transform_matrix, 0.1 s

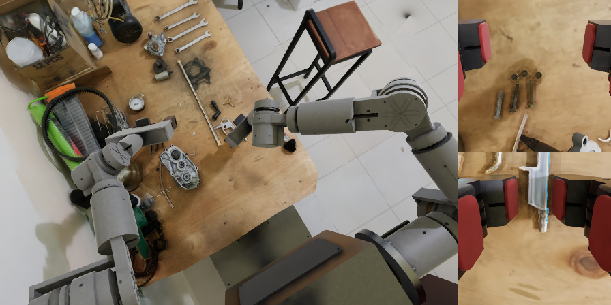R 502 -130 16, 14 5 -99, 26 -96 -1, 46. L 679 139 85, 41 -16 -90, -34 -94 1, 106. Camera 292 40 1056, 15 -9 -98, -49 -87 1
right matrix: 0.954 0.265 0.141 0.502 0.261 -0.964 0.046 -0.130 0.148 -0.007 -0.989 0.016; gripper: 0.046
left matrix: 0.846 -0.339 0.410 0.679 -0.300 -0.941 -0.160 0.139 0.440 0.012 -0.898 0.085; gripper: 0.106

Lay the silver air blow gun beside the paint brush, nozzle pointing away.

right matrix: 0.952 0.272 0.140 0.505 0.268 -0.962 0.047 -0.131 0.148 -0.007 -0.989 0.015; gripper: 0.042
left matrix: 0.849 -0.340 0.405 0.676 -0.300 -0.940 -0.160 0.139 0.435 0.014 -0.900 0.082
